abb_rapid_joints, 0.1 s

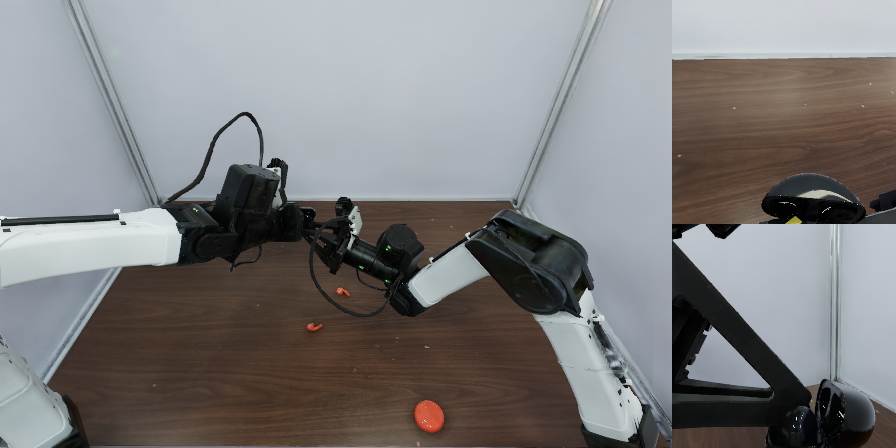R joints 45 130 69 76 -21 7, 368 60 198, 37 90 23, 92 -38 -2, 20. L joints -47 93 69 -6 -20 -26, 371 84 230, 81 -36 -47, -29 -93 23, 17. Camera -169 2 654, 77 0 -63, 0 -100 0
T_ROB_R: MoveAbsJ [45.3,130.5,69.2,76.0,-21.2,7.0], vmax, fine, tool0;
T_ROB_R: g_MoveTo 19.9;
T_ROB_L: MoveAbsJ [-47.2,92.6,68.7,-5.6,-20.0,-26.2], vmax, fine, tool0;
T_ROB_L: g_MoveTo 17.4;

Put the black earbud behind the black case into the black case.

T_ROB_R: MoveAbsJ [45.4,130.4,69.3,75.8,-21.6,6.8], vmax, fine, tool0;
T_ROB_R: g_MoveTo 7.9;
T_ROB_L: MoveAbsJ [-47.4,91.2,67.2,-1.8,-18.1,-23.5], vmax, fine, tool0;
T_ROB_L: g_MoveTo 17.8;
